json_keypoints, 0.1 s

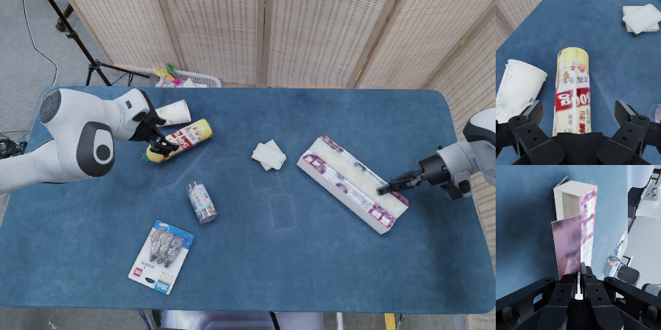R 520 -375 71, -31 80 -51, -46 34 82, 3. L 625 237 113, 30 -44 -85, -82 -57 1, 85. Camera 242 -17 877, 37 3 -93, 8 -100 0
{"right": {"points": [556.9, -471.0, 131.8, 525.0, -378.4, 61.6, 514.5, -370.6, 80.4]}, "left": {"points": [589.9, 289.9, 214.5, 582.3, 207.6, 112.9, 668.7, 267.2, 112.3]}}

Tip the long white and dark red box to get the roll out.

{"right": {"points": [572.0, -484.1, 123.1, 534.9, -391.0, 56.3, 526.6, -384.3, 73.3]}, "left": {"points": [590.1, 289.9, 214.2, 582.5, 207.5, 112.6, 668.9, 267.1, 112.1]}}
